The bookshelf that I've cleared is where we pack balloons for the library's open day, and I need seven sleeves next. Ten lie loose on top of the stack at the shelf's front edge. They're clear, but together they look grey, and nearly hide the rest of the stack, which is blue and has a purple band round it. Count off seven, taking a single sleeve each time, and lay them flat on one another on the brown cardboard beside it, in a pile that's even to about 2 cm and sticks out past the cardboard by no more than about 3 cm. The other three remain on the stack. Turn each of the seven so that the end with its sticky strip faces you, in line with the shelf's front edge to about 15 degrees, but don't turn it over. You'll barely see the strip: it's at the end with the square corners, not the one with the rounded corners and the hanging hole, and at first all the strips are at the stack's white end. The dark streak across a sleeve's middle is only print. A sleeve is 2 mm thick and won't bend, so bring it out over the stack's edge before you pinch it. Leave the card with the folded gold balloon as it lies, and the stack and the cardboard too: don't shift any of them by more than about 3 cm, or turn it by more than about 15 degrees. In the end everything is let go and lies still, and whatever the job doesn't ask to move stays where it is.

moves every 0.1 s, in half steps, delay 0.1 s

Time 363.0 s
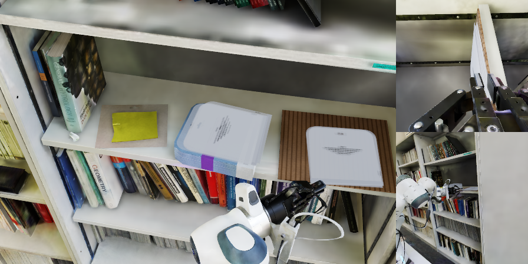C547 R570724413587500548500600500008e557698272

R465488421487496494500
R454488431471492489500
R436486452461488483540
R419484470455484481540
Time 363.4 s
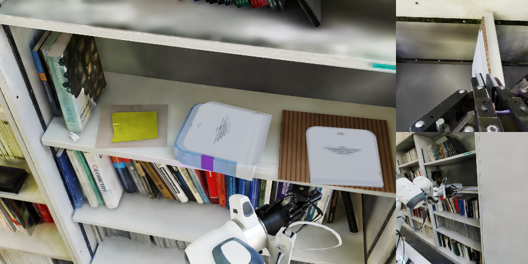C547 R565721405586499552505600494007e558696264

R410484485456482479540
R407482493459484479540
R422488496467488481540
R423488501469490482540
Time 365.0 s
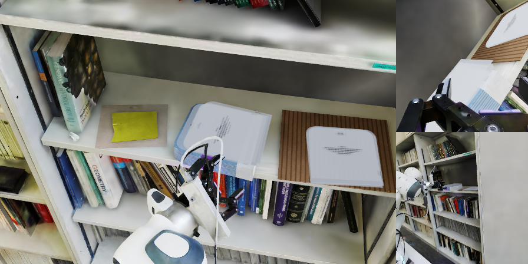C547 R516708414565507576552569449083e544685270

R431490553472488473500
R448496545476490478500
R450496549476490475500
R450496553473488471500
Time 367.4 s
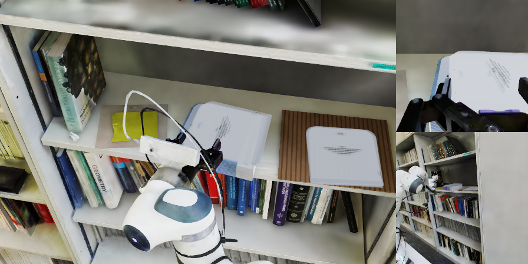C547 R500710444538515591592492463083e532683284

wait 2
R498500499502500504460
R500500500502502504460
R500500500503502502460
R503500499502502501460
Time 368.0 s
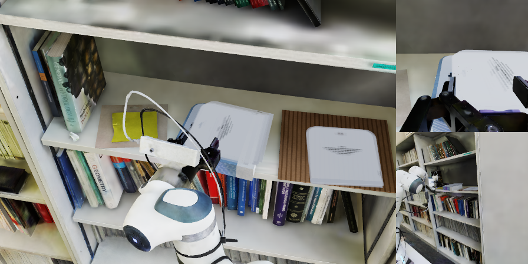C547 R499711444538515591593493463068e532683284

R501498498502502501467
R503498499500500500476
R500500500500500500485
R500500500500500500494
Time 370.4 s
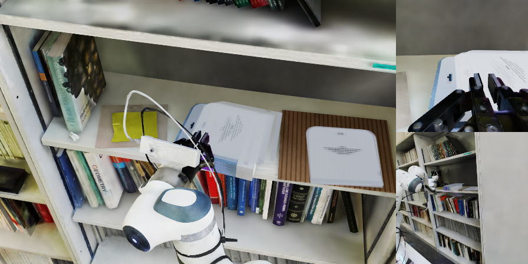C547 R500710444538514591592493462012e531682284

hold
hold
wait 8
R495486482500500500514
R486472465500500500514
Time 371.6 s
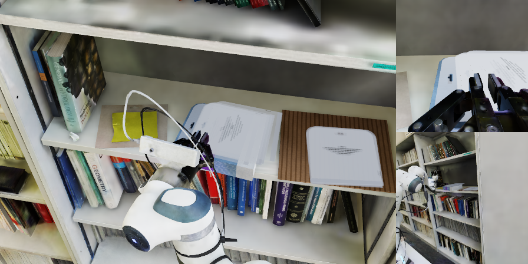C547 R499710444538514591592493462013e531682283

R490470441505496515512
R499476423512494526500
R521492414516492539500
R534504413518488547500
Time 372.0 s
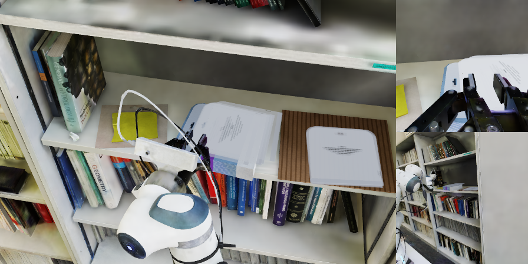C547 R497704437536512593593501464026e533681278

R549510415520484551500
R558510416519480555500
R567510417518480557514
R572510420518478557514
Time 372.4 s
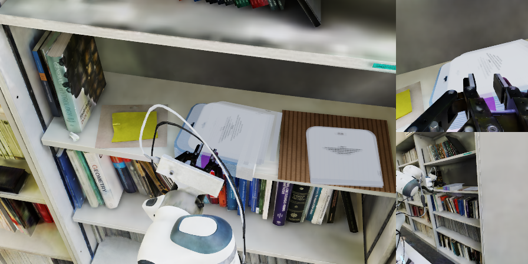C547 R504706426529511595592525469027e544684266

R550506440515484543512
R551506442515484543500
R552508445514482545500
R536504459511486535500
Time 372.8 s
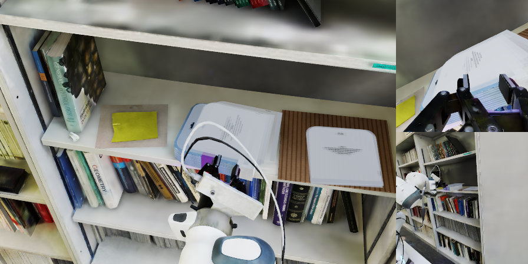C547 R514707419520511597585547477040e558695256

R552510459511484538500
R560516462513484544500
R568520467513482551500
R576524470511480554500
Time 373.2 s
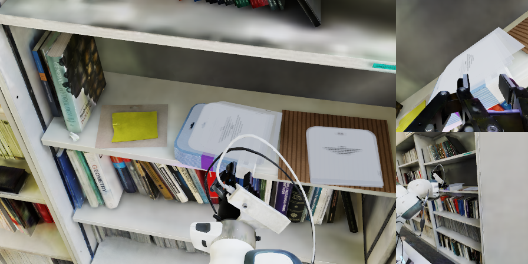C547 R522708414512509599576563485040e566706250

R573520475511480557500
R571516486511480557500
R562512496511480557500
R555512507508478558500
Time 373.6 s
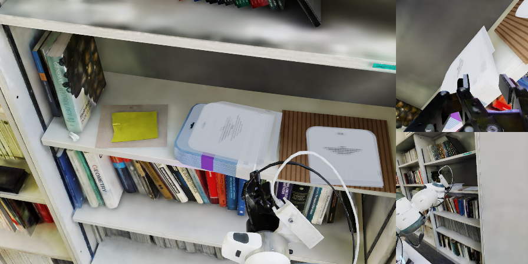C547 R533711410502507600558581493040e572720245

R545512519506478558500
R537510528504478557500
R524506537501478558500e513536551
R515506543500478557500e507520559
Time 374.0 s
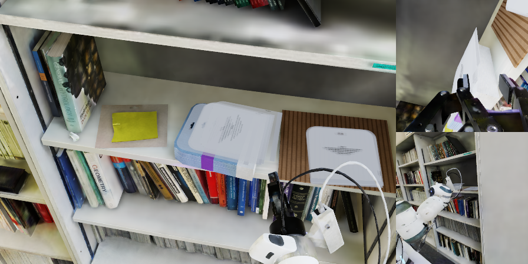C547 R541713411492504600534594499040e576731246

R509504546498478556500
R506502546498478556500
R500500548499484539500
R498502548498490522500
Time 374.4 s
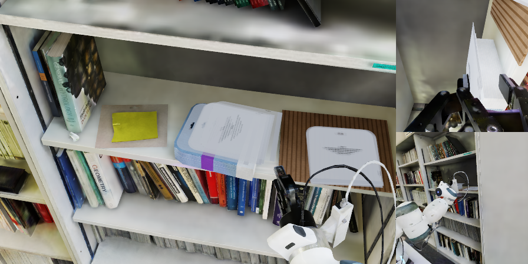C547 R542713416481501598507600500040e577733253

R496500540499496509500
R494500536500498504493
R495502530499498502493
R497504527499498502494e493482529
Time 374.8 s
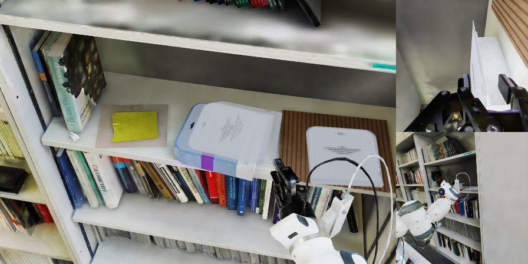C547 R541713421479500598500600500036e576734259

R498506525
R498506525500500500490
R498506525498500499490
R497506524499500497490e492478523
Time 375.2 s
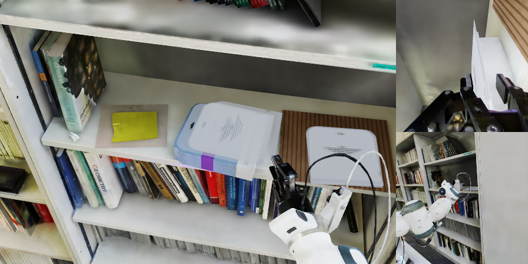C547 R541712423478499598499600500029e576734261

R499508521
R500510514
R501508510
R502508508
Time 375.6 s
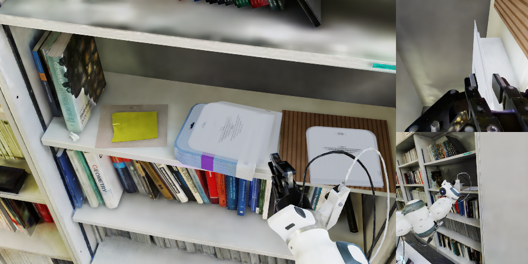C547 R540712425479499598498600501023e576734263

R501508506
R500508507
R498506506
R500504504
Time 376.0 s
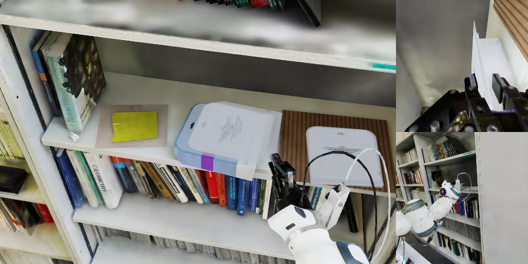C547 R541713426478499598499600501023e576733264

hold
hold
hold
hold
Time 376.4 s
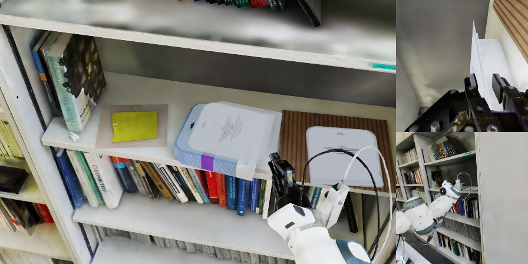C547 R541713426479500598500600500023e575731264

hold
hold
hold
hold
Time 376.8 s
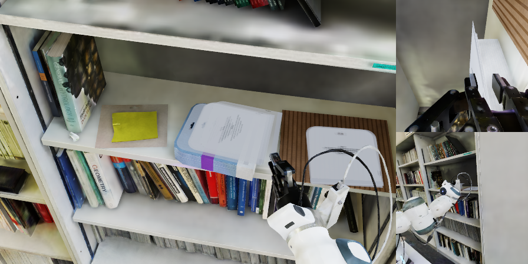C547 R541713426479500598501600500023e575731264

hold
R498498499501498503476
R500498500501500503476
R500500500501500503479
R502500501502500501488
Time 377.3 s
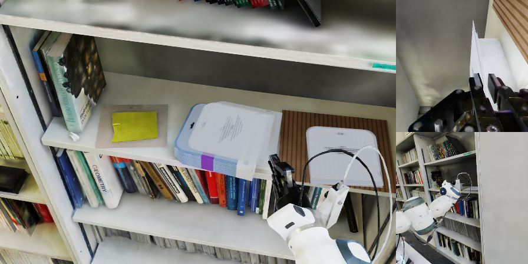C547 R540713426478500598500600500007e575731264

hold
hold
hold
hold
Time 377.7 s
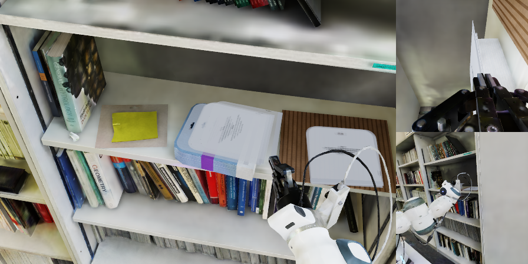C547 R541713426478500598499600500002e575731264

R499478497506500506498
R499458494509500513498
R516452475509516513498
R532456457506534509498
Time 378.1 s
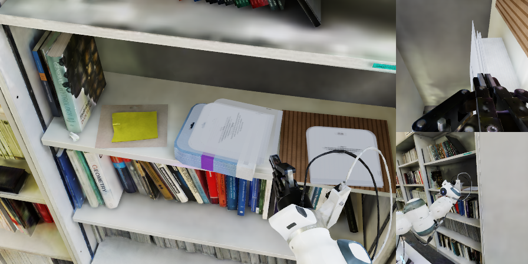C547 R541711426478497598497600502002e576734264

R544470442503546507498e516566427
R550482425503552507498e512544410
R552492422504554505498
R552498426502556504498
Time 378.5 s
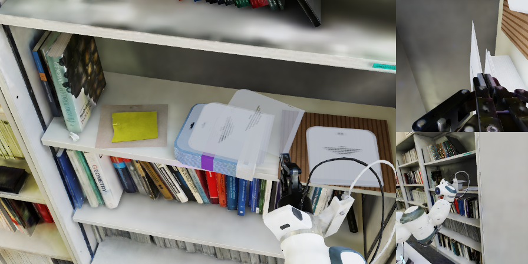C547 R547706422500495600496600505002e577741258

R546500435501556503498e495458426
R540500445501556503498e489428439
R536500454500556500498
R535500463498558499498
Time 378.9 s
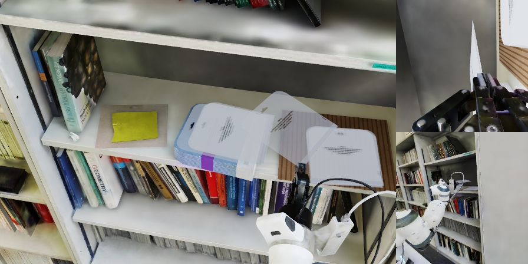C547 R556706415527494596495600508002e578741250

R532500473498558496498e469360490
R528500478498558496498e462346507
R526502486498560492498
R523504491498560492498
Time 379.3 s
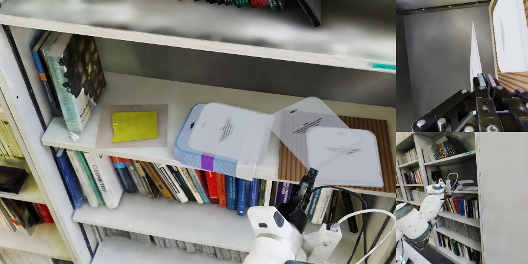C547 R562707411553496585495600508002e576731251

R514516497498556492498e436340559
R508528498497550493498e431350560
R512532500497544493498
R515518498498532492498
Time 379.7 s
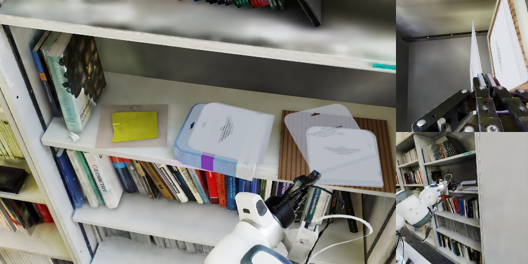C547 R564710411572496569497600508002e571717258

R517512496500528493498e435396532
R518514495499526494498e437406529
R517518492498528496498
R513516494499530494498
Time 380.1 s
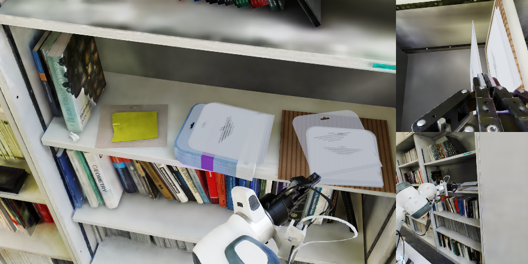C547 R565713412579496561498600508002e566708264

R510516495499530494498
R507512497499524494498e445438541
R508506495499518494498e453446525
R510498492499512494498
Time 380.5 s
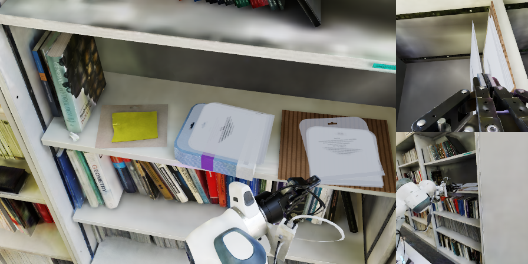C547 R565716412585496553499600508002e562703269

R512494489499510494498
R512498489499508494498
R512502489498508496498
R509500489499506494498
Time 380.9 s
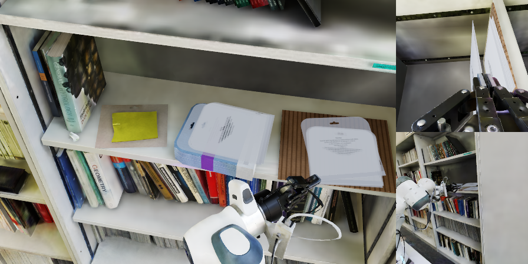C547 R566715412586496551500600508002e559700271

R504498490500504496498
R502496494
R500498496
hold
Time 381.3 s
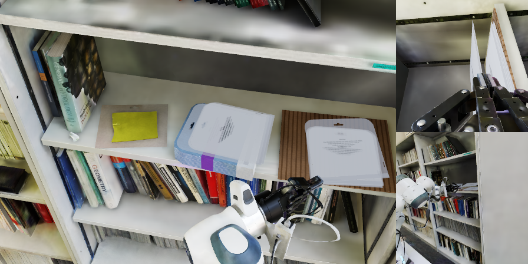C547 R567715411587494548503600508002e557697271

hold
R498506499
R497506501
R497506501
R497504501
R497504501
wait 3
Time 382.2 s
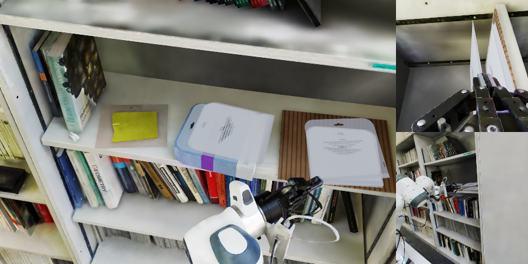C547 R567715411587494548503600508002e557697270

hold
hold
hold
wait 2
R497496501
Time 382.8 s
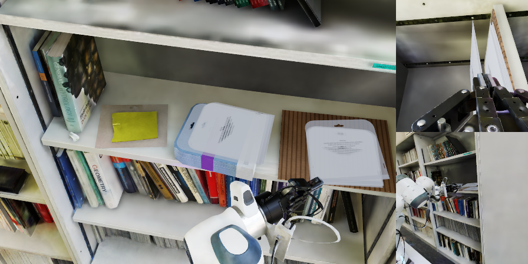C547 R567716411587494548502600508002e557697270

R497496501
R497496501
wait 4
R502522501496500500498
R502548504493502500498
R504556505490502501498
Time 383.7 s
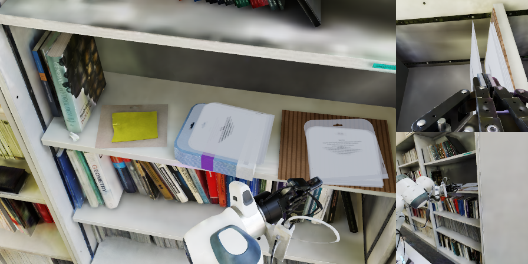C547 R566716411587495549502600508002e557697270

R506556506490502501498
R503538507493502500516e492496512
R501520506496502500516e491492511
R501510506497502501515
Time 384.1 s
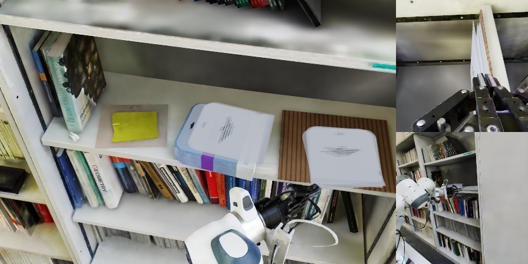C547 R567723411587497549502600504007e558698271

R502506504498502499507
R502506504
R502506504
R502504504
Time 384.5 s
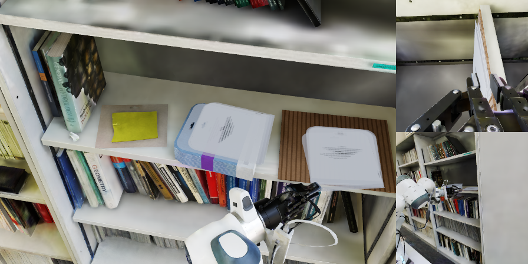C547 R567723411587497549502600503018e558698272

R502500504
R503496502
R503494502
R502494501
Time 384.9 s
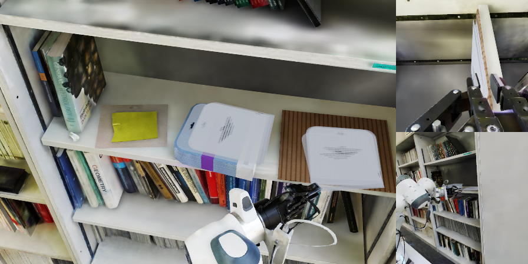C547 R567724411587497549502600502018e557698272

R512496474499500502500
R520500454498500503500
R521500445497500505500
R514498452498498503492
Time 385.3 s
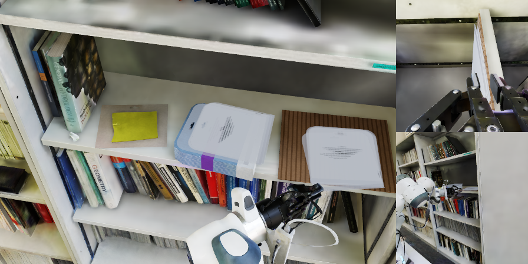C547 R569724409588498547502600501018e557697271

R503498466498494503492
R495500485497494501483
R493500500499494502490
R493500515499494502491
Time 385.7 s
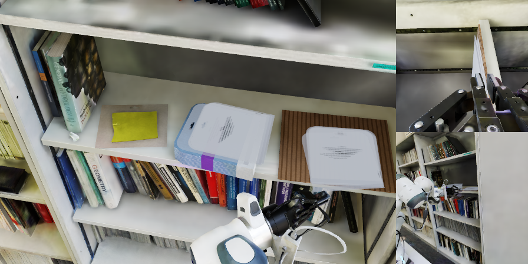C547 R571723405589499546501600501004e557696267

R494500525
R497500531
R500500533
R500500526
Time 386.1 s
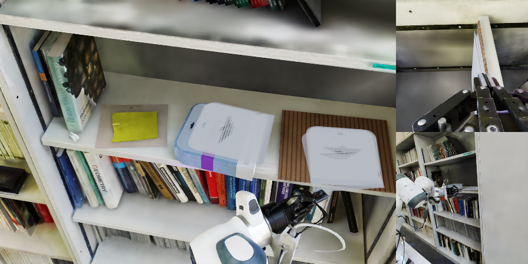C547 R570723408588499547500600501000e557696268

R501500524
R501500524
R503500525
R502498527
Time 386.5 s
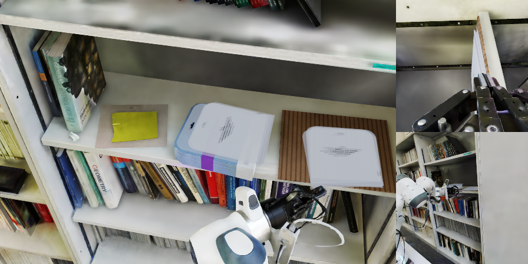C547 R570723410588500547500600502000e557697270

R502498523e495500511
R501498517e497498505
R501498513
R500500507
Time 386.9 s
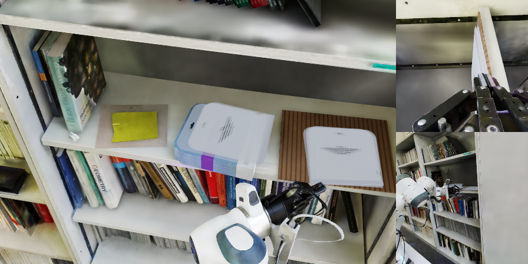C547 R570723413588499547500600502000e556697272

R500502507
R500504504
hold
hold
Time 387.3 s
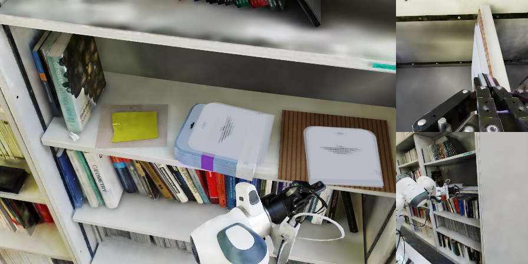C547 R570723413588500548500600501000e556696272

hold
hold
hold
R501498484498500499514
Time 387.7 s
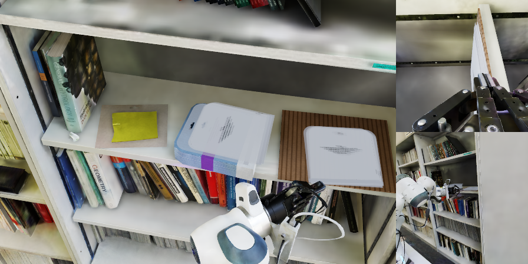C547 R570724414587500548500600501000e556696272

R500498467498500499506
R489494443500500500505
R475492420
R456490424487494494500
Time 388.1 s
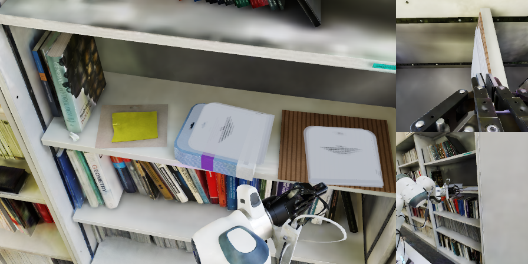C547 R571723411587499549501600500006e556696269

R444490436473488490500
R426486456463484484540
R414482471458482480540
R405478485459482479540
